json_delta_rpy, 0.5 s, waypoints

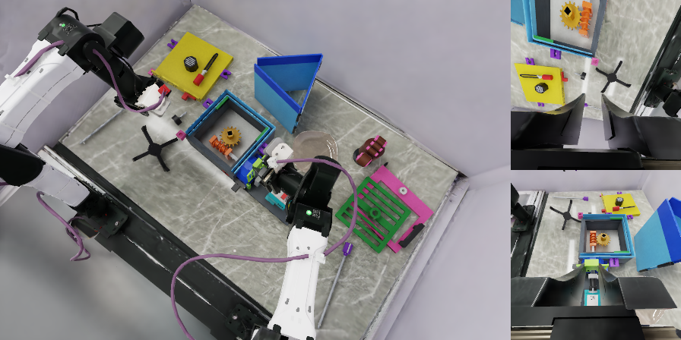R 361 -48 192, 8 94 -32, 100 -8 2, 26. L 315 267 222, 7 -43 -90, -99 -13 -1, 34. Camera 201 -149 883, 20 15 -97, 58 -81 0

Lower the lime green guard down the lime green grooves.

{"right": {"position": {"x": -3.0, "y": -2.0, "z": -3.8}, "rotation": {"roll": 0.9, "pitch": 0.8, "yaw": -0.1}, "grip": 0.12}, "left": {"position": {"x": -0.2, "y": -0.2, "z": 0.1}, "rotation": {"roll": -0.1, "pitch": 0.0, "yaw": 0.1}}}
